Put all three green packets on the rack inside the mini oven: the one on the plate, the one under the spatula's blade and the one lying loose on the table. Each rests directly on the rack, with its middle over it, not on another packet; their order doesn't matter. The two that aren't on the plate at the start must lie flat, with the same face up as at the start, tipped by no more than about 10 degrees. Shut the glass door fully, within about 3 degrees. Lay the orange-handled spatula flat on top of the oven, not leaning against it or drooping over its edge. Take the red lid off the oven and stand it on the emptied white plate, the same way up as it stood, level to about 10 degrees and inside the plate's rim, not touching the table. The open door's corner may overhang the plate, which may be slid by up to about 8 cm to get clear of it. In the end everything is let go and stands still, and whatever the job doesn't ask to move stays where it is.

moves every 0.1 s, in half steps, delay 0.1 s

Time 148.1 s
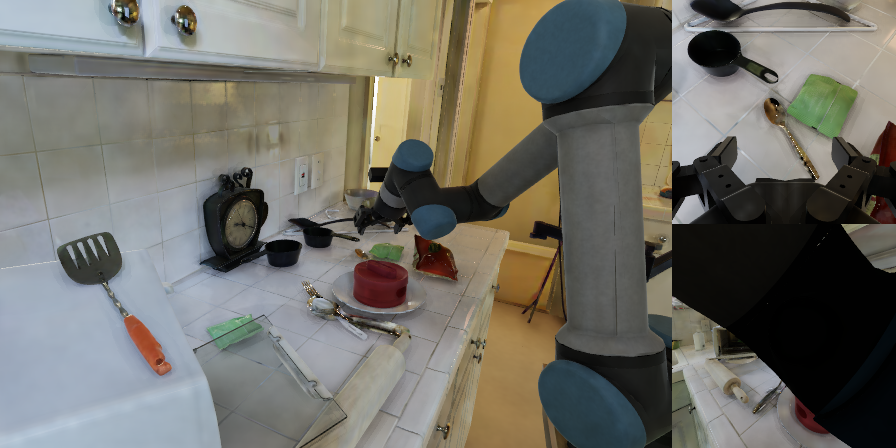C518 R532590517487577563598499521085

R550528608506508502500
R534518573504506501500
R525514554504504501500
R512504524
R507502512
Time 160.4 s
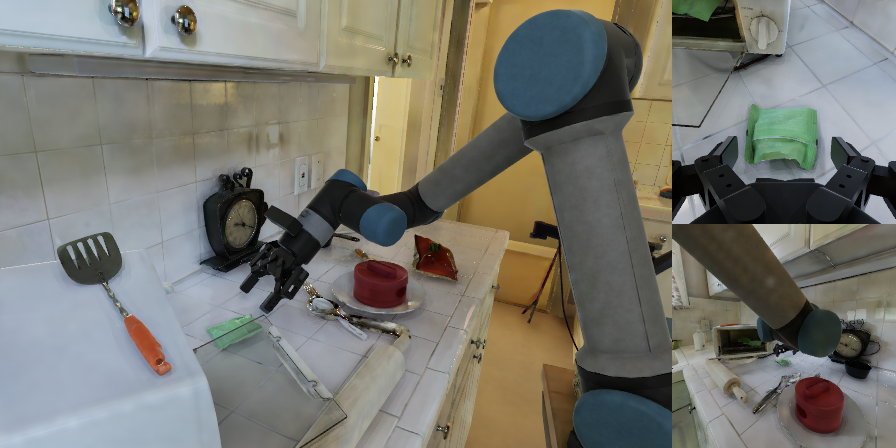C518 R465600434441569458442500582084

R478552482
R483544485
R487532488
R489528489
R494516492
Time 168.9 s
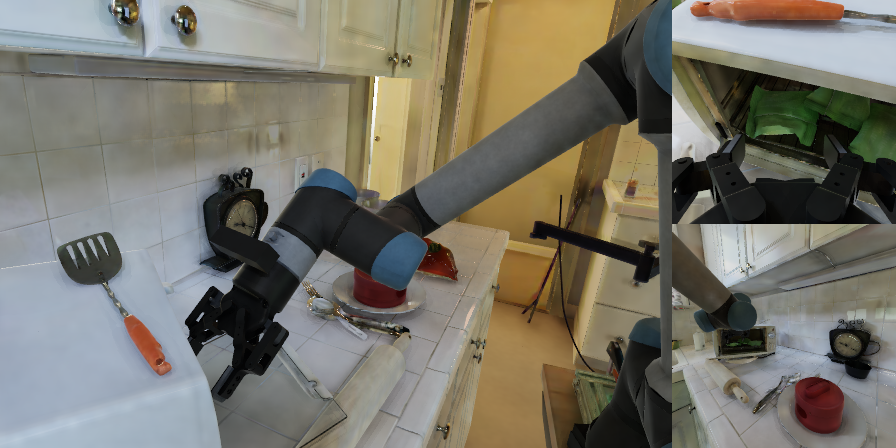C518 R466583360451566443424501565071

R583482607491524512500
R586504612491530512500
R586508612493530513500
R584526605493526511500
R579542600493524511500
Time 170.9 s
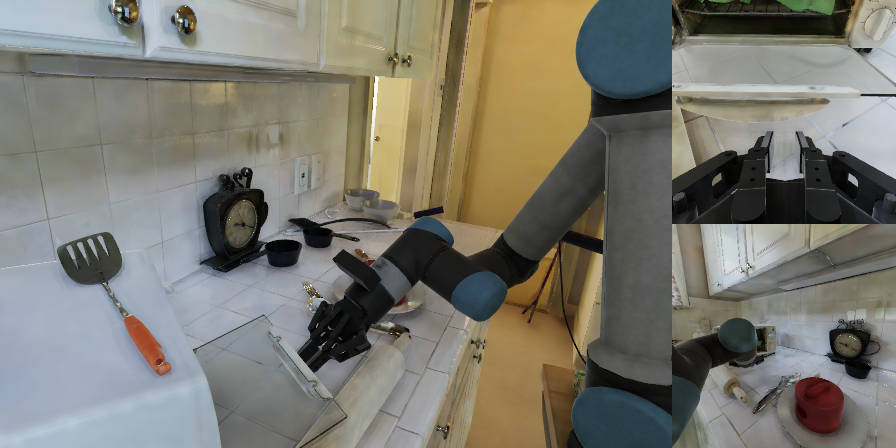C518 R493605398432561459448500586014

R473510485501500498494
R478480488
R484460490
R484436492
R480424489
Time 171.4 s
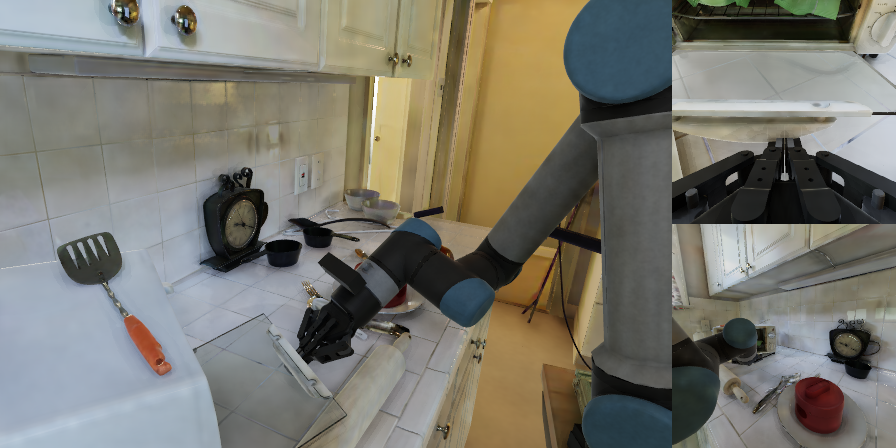C518 R489604395433562459448501585001

R469410484
R462402478
R449400468
R439402463
R432416459
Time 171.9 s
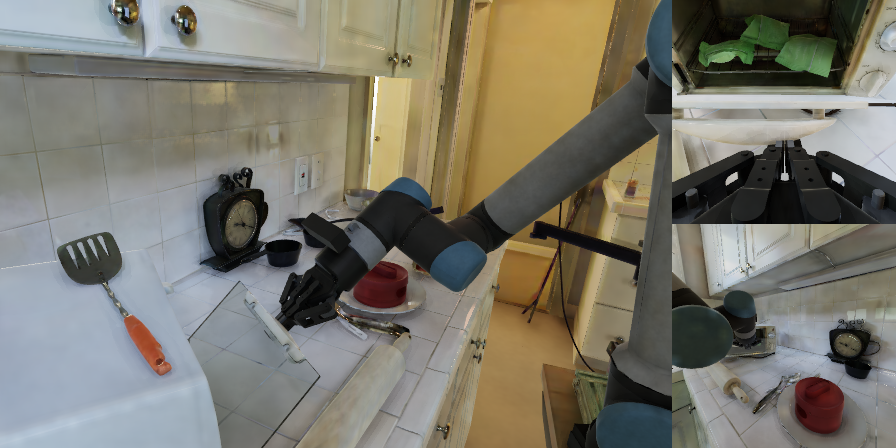C518 R481585390433562459448501586001

R432426459
R440448461
R449462468
R463478476
R470482482
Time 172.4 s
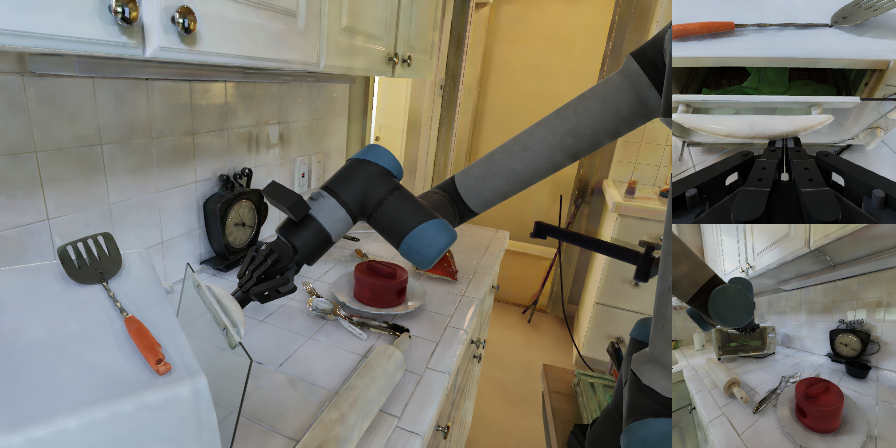C518 R467573382433562459448500585001

R477488486
R478490488
R482492489
R484494492
R489496495
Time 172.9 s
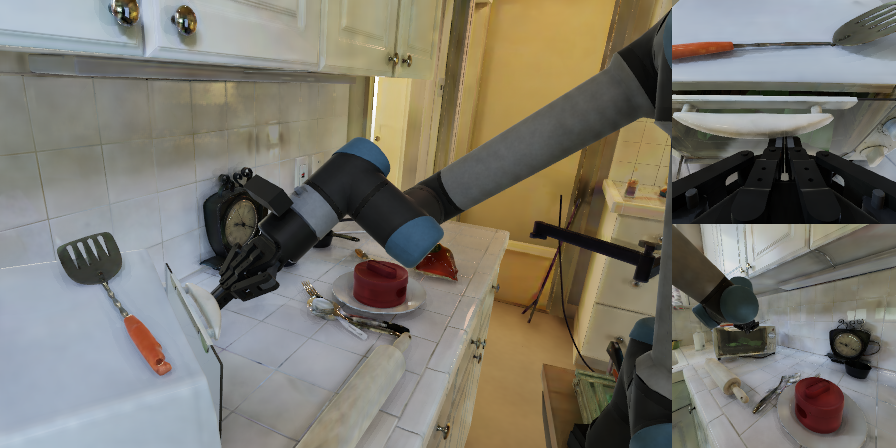C518 R462571379433562459448500585001

R494496498
hold
hold
R513494507500500500540
R527490515500500500540
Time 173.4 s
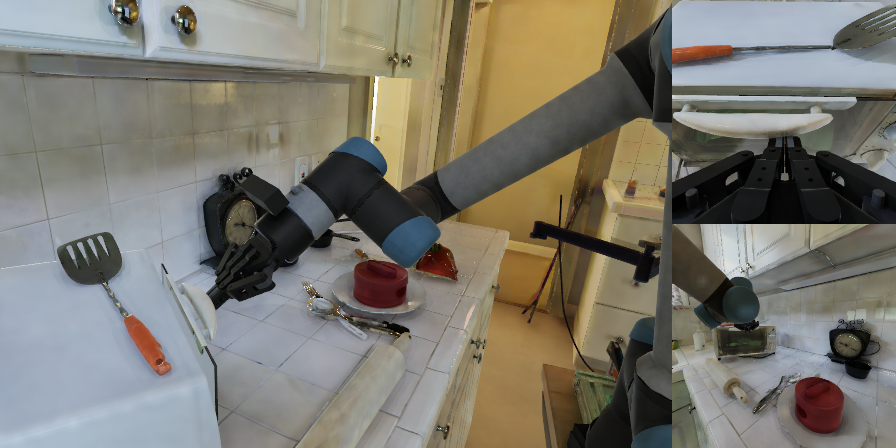C518 R462571379433562459448500585001

R554472531502500501540
R570456541501500502540
R570436541501500502540
R557430534499500502540
R536440520500500500534
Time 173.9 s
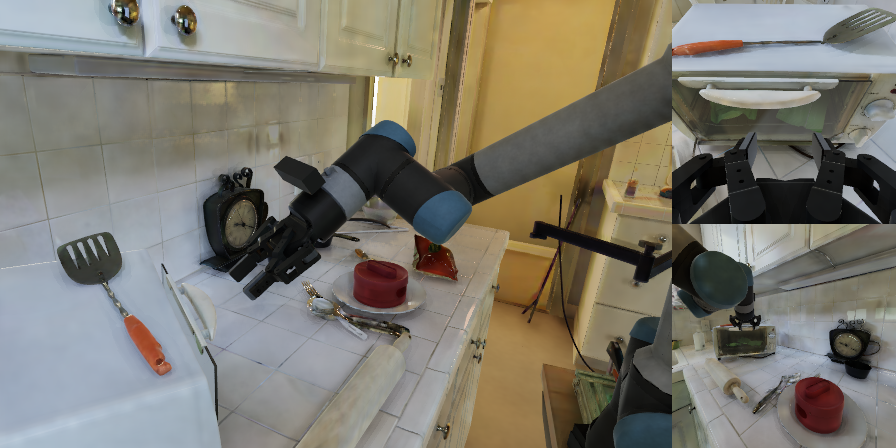C518 R473564386433562459448500585057

R526454513499500502522
R511474505501500502510
R507482504
R502492501
R502492499
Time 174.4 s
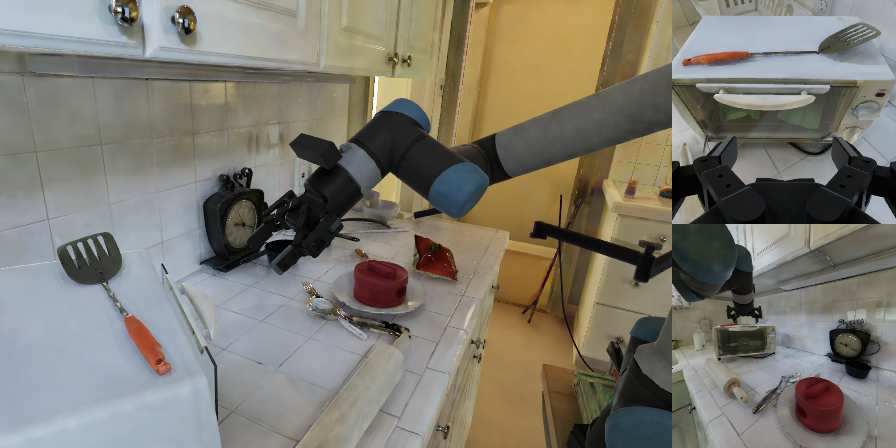C518 R477557388433562459448500585085

R502492499
R502492499
R502494501
hold
hold
hold
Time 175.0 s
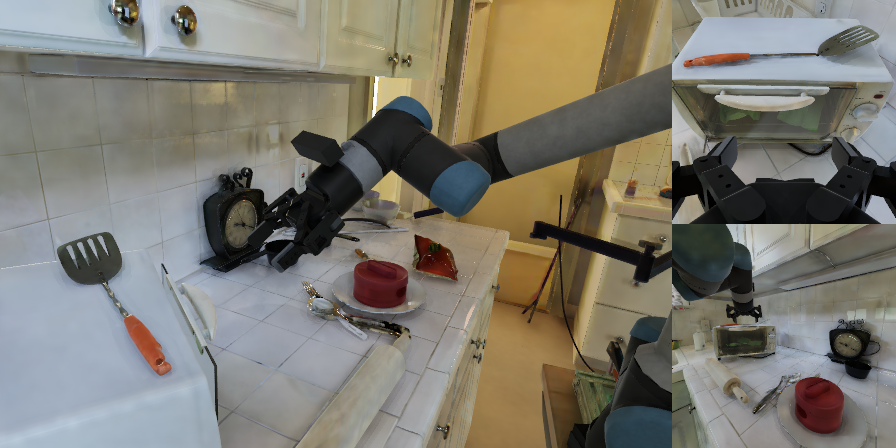C518 R477556389432561459448500585085

hold
hold
hold
hold
hold
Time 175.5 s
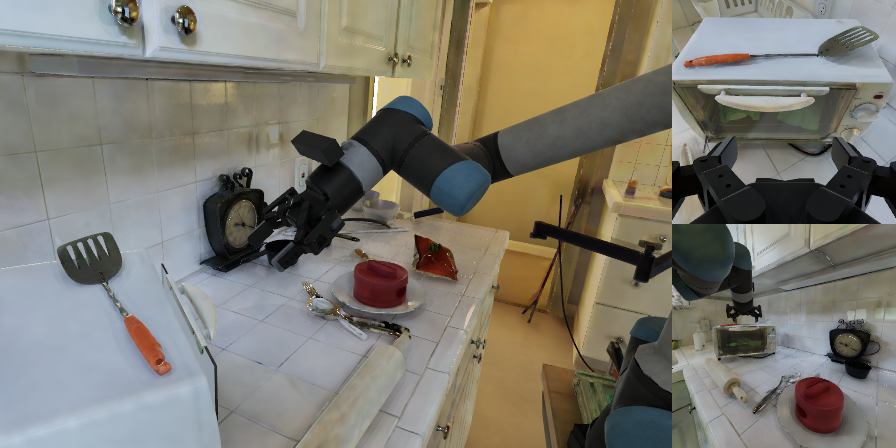C518 R478556388432561459448500585085

hold
hold
hold
hold
hold
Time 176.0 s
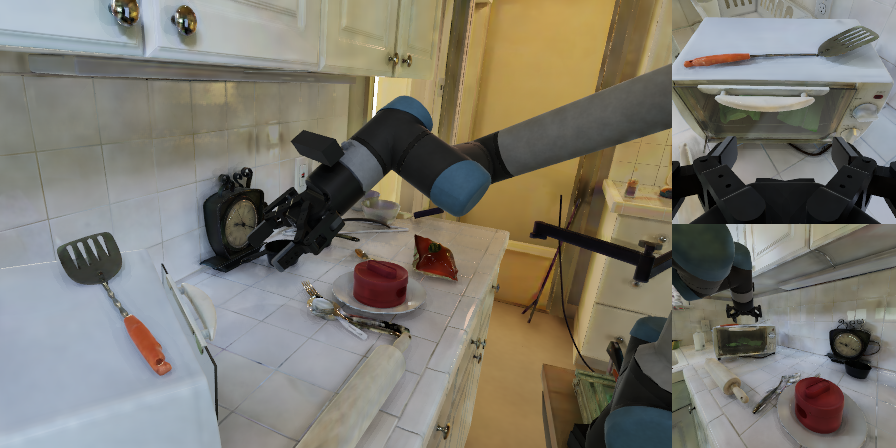C518 R478556389432561459448500585085

done
